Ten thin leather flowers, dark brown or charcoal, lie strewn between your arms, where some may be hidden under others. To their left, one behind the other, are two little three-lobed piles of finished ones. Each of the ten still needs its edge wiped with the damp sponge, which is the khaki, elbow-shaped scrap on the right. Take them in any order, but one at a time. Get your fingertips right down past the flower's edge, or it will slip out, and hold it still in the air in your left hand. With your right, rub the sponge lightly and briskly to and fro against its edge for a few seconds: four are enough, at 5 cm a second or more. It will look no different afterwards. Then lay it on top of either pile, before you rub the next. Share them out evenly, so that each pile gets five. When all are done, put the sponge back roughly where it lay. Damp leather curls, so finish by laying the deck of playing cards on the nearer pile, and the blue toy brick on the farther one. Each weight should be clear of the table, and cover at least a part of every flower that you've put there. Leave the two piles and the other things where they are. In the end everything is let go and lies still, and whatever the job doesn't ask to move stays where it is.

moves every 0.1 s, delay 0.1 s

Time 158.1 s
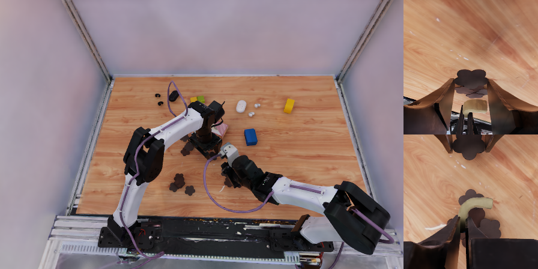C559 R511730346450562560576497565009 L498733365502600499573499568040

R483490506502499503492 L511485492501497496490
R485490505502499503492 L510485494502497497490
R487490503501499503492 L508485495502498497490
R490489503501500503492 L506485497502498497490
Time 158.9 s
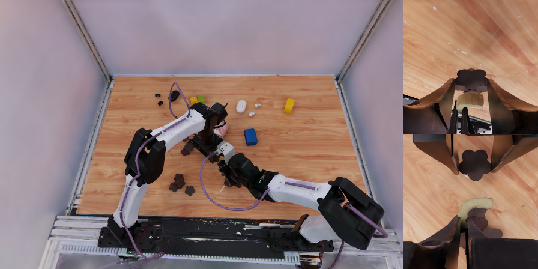C559 R508730348449561560575498566009 L500732363503600499572499570040

R495495500 L503490498
R497497499 L501497498
L500503498
L499505498
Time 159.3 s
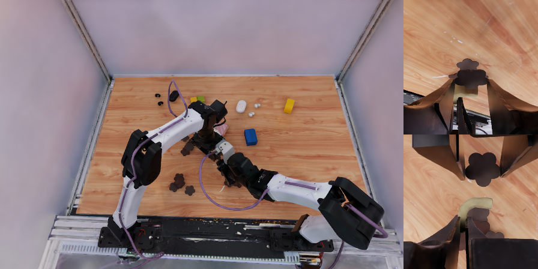C559 R507728348448560561575499566009 L501728363506600502571495570040

L499505499
L499504499
L499504500
L499504500
L499503500
L499503500
L499503500
L499503500
L499503500
L499503500
L499503500
L500503500
L499503500
L499503500
L500502500
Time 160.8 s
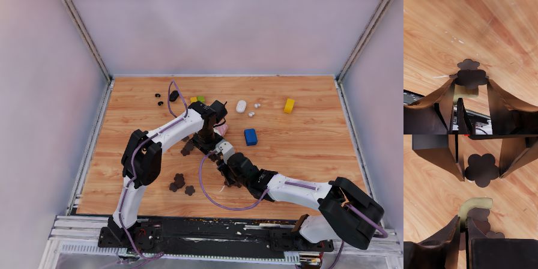C559 R507728348448560561575499566009 L501728363505600501571495570040

hold
hold
hold
hold
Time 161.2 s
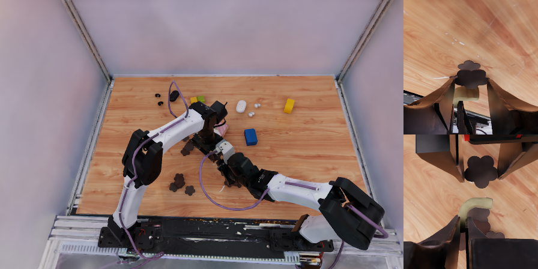C559 R507728348448560561575499566009 L501729363505600500571496570040

hold
R502501502 L505500494500502500490
R504501504500501500492 L510502488499504500490
R499501499500499500492 L511502487499505500490
R494501493500497500492 L510502488500505500490
R503501503500501500492 L506501493
R514501514500506500492 L502500497
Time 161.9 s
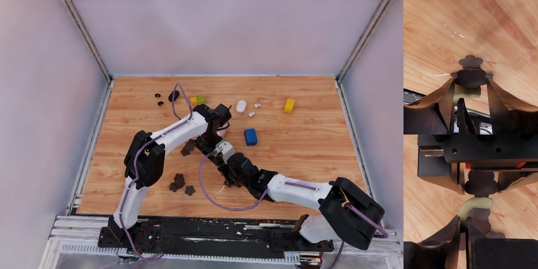C559 R506728347447560560575499566009 L504729360505600500574497568040

R511501511500504500492 L502500498
R503501503500501500492 L502499498
R493501493500497500492 L501499497
R489501489500495500492 L500500496
